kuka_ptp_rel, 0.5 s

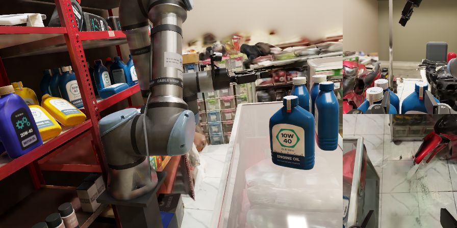R joints -73 -54 -112 -77 81 15, 376 -456 408, 46 -2 -89, -1 -100 2, 87. L joints -88 -119 -143 80 7 1, 307 -2 247, 14 -99 0, -99 -14 1, 50. Camera -551 8 391, 89 36 -28, 32 -93 -16

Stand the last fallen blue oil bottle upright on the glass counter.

L: PTP_REL {A1 6.81, A2 3.82, A3 2.95, A4 -9.99, A5 15.56, A6 2.81}
L: GRIP(49.8)
